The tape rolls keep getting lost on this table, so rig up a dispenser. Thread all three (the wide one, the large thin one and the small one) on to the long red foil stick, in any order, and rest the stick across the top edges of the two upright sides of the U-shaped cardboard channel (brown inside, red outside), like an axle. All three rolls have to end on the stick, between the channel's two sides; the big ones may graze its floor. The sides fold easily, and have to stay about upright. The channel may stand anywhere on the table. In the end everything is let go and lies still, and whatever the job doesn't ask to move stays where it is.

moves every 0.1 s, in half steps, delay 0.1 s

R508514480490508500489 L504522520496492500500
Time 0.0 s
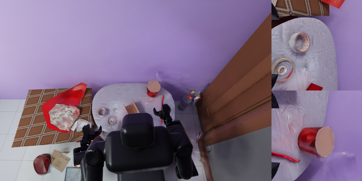C563 R547821375479557579597501526094e572776244 L409823334513557581599499485095e434760210

R514528462478518498489 L508544538492484500500
R514530454474522498480 L516548550492482498500e480536536
R512526456476520500484e490504502 L516548550492482498500e472534540
R514526458476520498479e496504508 L518552548490484500500
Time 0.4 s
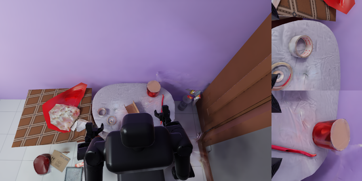C563 R549828367488569571599503513079e566777243 L409832340503562578600499497095e433765215

R522526460476520496485 L518552550492482500500
R508512480488512500490 L512526534496490498500e480520530
R508510482490510500485 L512524528496492498500e468514526
R512516474484514498488e498506510 L504532528494490502500
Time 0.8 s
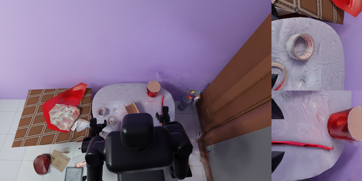C563 R552833359497579561600503501061e563778244 L411840348495566575600499508095e431772224

R510516476484514498491e504506512 L514534530494490498500
R510510488492506498500 L506516520498494500500e482510522
R508510488494504500487 L506514516498496500500e470504516
R508512486492506500488 L504518514496496500500
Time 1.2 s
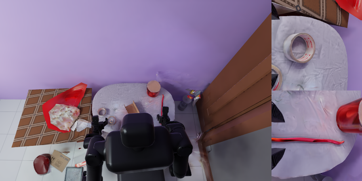C563 R553835355502584554600502494049e563779246 L412845353490568572599500514095e429775229

R508512486492508498491 L508518516498494498500
R506508490494506498500 L504512514498494500500
R504508490494504500500 L504512510e476502514
R506506492494504500500 L504510510498498500500e468498512
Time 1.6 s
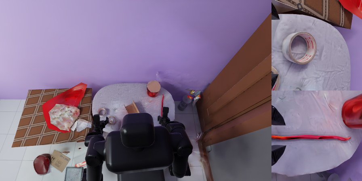C563 R554837353504586550599501489039e563779247 L413848355487570571598500518095e428777233

R506506492494504498500 L502512508498498500500
R506508492496504498500 L506510510498496500500
R502506494e518498500 L504508508
R502504496e518498500 L504504504e484498506
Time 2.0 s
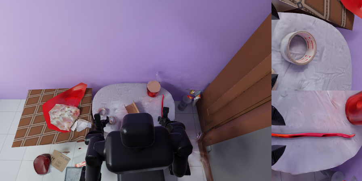C563 R555838351506588547599501487039e563779248 L413850357485571569598500520095e425777235

R504504496 Le482496502
R500502496
hold
hold
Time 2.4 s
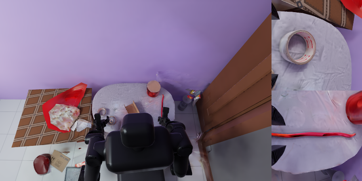C563 R555838351506588547599500486039e565779248 L413850357485571569598501520095e423778236

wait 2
R502528510488500502500 L498518518
R506558520478500504500 L494538538
R506540522488502502500 L494526534
R504536518488502502500e518512546 L496518532
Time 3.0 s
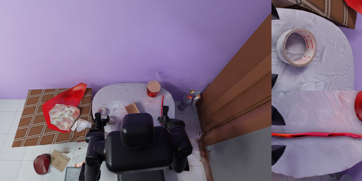C563 R556845352505592539599500487039e563782256 L413855361485571569598501520095e423779240

R502546516484500502500e524512556 L494518536e482508538
R510544520486500500500 L496516536e478506536
R504534514492500502500 L492508534
R502528512496500502500 L494506532
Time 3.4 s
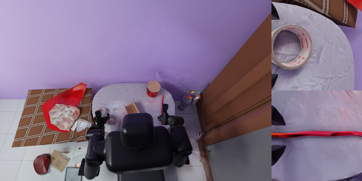C563 R556853355504595530599501486039e566784264 L412859367485571569598501520095e421781247

R502524508e534498518 L494502530
R498514506498500500500e538496514 L496500518
R504512502 L498500516
R500510504 L498500516
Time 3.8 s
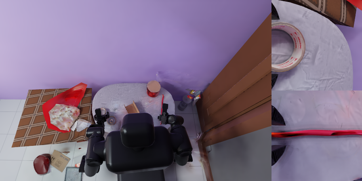C563 R557858356504596529599501486039e571784267 L411859371485571569598501520095e420782251

R500510506 L498498518e486498516
R498508506e536492512 L498498516e484498516
R498508506e546490512 L494498516
R504512502 L496500516
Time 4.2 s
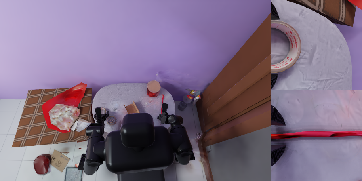C563 R556859357503596529599501486039e575783268 L410860374485571569598501520095e419782254

R500506500 L498498512
L500498506
hold
hold
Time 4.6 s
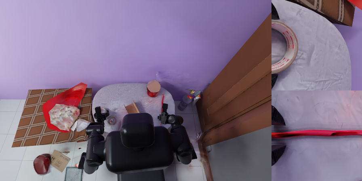C563 R557860358504596529599501486039e578783269 L410860375485571569598501520095e419782255

L500498504
L500498504
L500498502
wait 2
R500498500500500500490 L500496500
R500496502500500500490 L500494502
R500496502500500500464 L498498500500500500460
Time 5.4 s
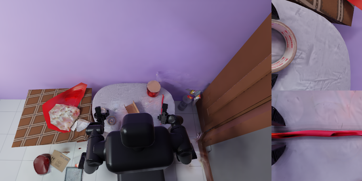C563 R556860358503596529599501486035e578783269 L410859376485571569598500520095e419782255

R504498500500500498468e516496506 L496500500500500500460
R506500500498500498479e516496504 L496500500500500500460
R504502498498500498491 L496502498500500500460
R500502498500500500491 L496500498500500500460
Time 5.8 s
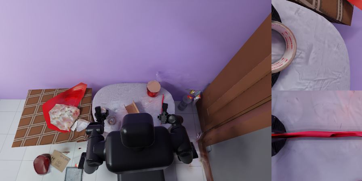C563 R557859358503596528599501486010e580782270 L410859376486570569598500520084e418782255

R500502498500500500491 L498500498498500500460
hold
hold
hold
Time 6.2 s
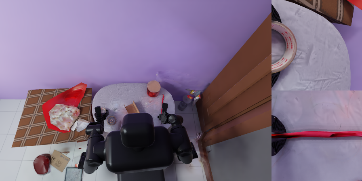C563 R557859358503596529599501486010e580782269 L410859376486571569598500520084e418782255

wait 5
R500454500514498498491 L500468500504498490490
R498406504528494496491 L500438500508496480490
R494398506528490496491 L498440500508496482490
R492416506522488498491 L504460496506496484490
R490424508520488498491e542476480 L508468494506496484490
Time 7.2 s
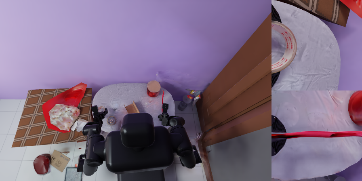C563 R556844359504590543600500491010e584779262 L410850376492570571597488522084e417781252

R494452504512494500491e532484490 L504482496504498490490
R482468506504480500491 L510484492504498488490
R472466512502466500491 L520480488508496480490
R468460522504462500491 L520478486508496476490
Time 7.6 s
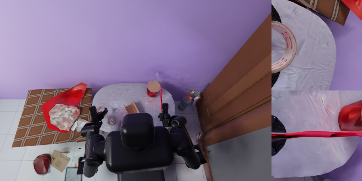C563 R554835360499587550600500503010e591776262 L413845375498567574595477523084e418780249

R466466520502462500491 L518480486508496476490e500492474
R466470518500460500491 L516478488508496478490e500492474
R466470518500460500491 L518480484508496478490
R468470518500460500491e560456574 L518478486508494476490
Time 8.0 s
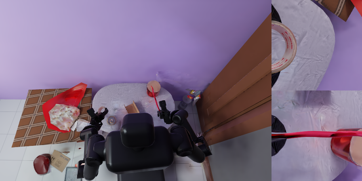C563 R547829364484587548595500531010e600772273 L417840373508562578588460524084e419779244

R468470518500460500491e562448576 L518480486508494476490
R472472518500462500491 L518478488508496476490e500490476
R470472516500462500491 L518478486508496476490e494488476
R472474516500460498491 L516478486508496478490
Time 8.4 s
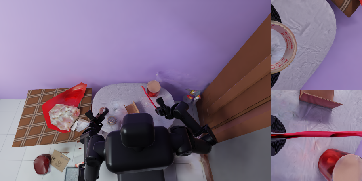C563 R541823367471587541582501557010e610763287 L421836370516556582578443524084e421778240

R472474518500460498491e530442572 L518480486508496478490
R472474516500462498491e524442570 L518478486508494476490
R472474518500462498491 L518478486508494476490e498488476
R468478516500462498491 L518478486508494478490e492486476
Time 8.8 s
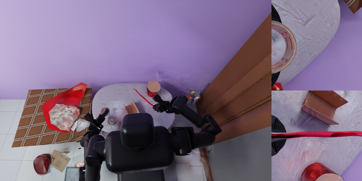C563 R535818370461587530562501578010e615754301 L425831368522547585566429523084e423777236

R470480518500462496491 L522482484508496478490
R468482516500462494491 L524482484508498476490
R468484518500462494491 L518480486508496476490
R466486516500462494491 L516480486508494476490
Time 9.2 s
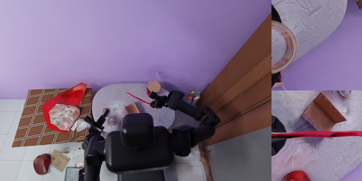C563 R528814374457588518538499593010e613747313 L429826366527538589552417519084e423775232

R468490516500462492491 L518480486508494476490e492486480
R468492516500462492491 L516480486508496476490e482484482
R468494518500464490491 L522484484506498478490
R470494518500464490491 L522484484506496478490
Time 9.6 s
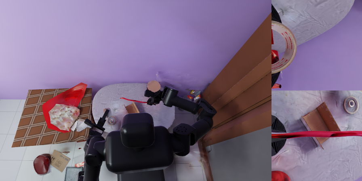C563 R521812378459591506511498599010e608742325 L433821363530527592536408516084e423773228

R468492518500462490491 L522478486508494476490
R472494520500464490491 L520478486508494476490e494488484
R468494520500464490491 L520478486508496476490e484486486
R474494518500466492491 L524484484506498478490
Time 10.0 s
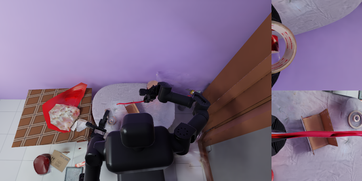C563 R514810381465594496482498598010e601737334 L436816361530517594519402511084e425772226

R478494516500472494491 L520488488506498482490
R486498514500480494491 L514490490504498486490
R492500506498488496491 L508496494502498492490e482490496
R494500504498490498491 L508494494502498492490e478490496
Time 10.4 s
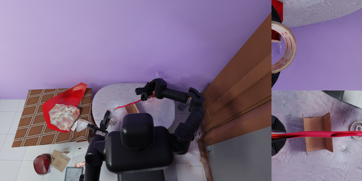C563 R510809384471595490464499593010e594734340 L439813359530510595508401508084e425771224

R492498506500488498491 L512494492502500492490
R490498506500488498491 L510494494502500492490
R492498504498488498491 L508492494504498492490
R492498504498488498491 L508494494504498490490
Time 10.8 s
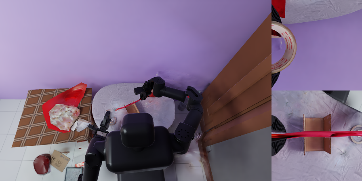C563 R508808386474596488456500590010e591733343 L441812358530506595502400506084e423770223

R492498506500490498491 L508496494502498492490e486492498
R496500504 L504498496e482492498
L506500496
hold
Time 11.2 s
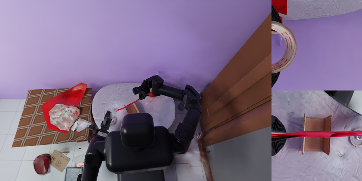C563 R506808387476596486451500587010e588733344 L442811358529504596498400504084e422769223

hold
hold
hold
hold
hold
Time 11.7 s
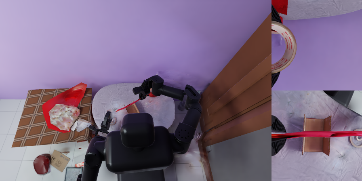C563 R506808387476596486451501587010e588732344 L442811358529504596498400504084e422769223

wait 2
L528502514
L554504526
L562500532
L560500534
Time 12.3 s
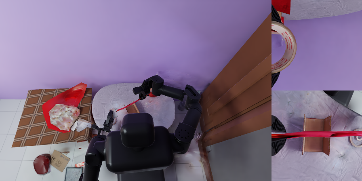C563 R506808387476596486451501587010e588732344 L449812360529504596498400505084e425771225

L562502534500498498490e512522528
L560502532e504520530
L564504532
L564504536
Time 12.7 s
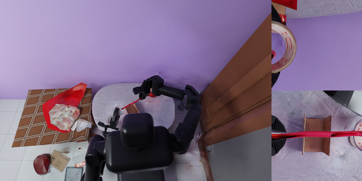C563 R506808387476596486451501587010e588732344 L461812366528504596497400505084e429776230

L560502536
L560502536e506522542
L562504538e500522548
L564502534
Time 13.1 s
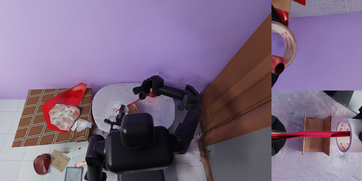C563 R506808387476596486451501587010e588732344 L472813373527504596497400505084e434780237

L554502530
L544504528
L536504524e492512538
L528504518e480510538
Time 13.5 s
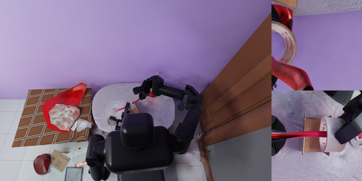C563 R506808387476596486451501587010e588732344 L483814379528504596497400505084e438783243

L522502512
L518502510
L514504512
L516502510e484504526
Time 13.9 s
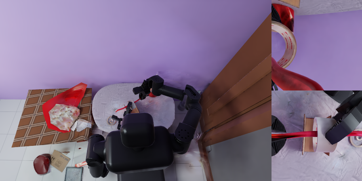C563 R506808387476596486451501587010e588732344 L487815381528504596497400505084e436784248

L514502510e476504528
L516500510
L514500508
L510500508
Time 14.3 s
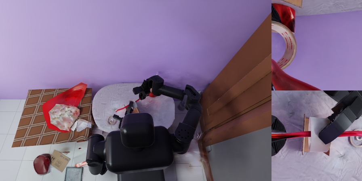C563 R506808387476596486451501587010e588732344 L489816382528504596497400505084e434785252

L508498506e490502516
L504498504e488502514
L502498504
hold
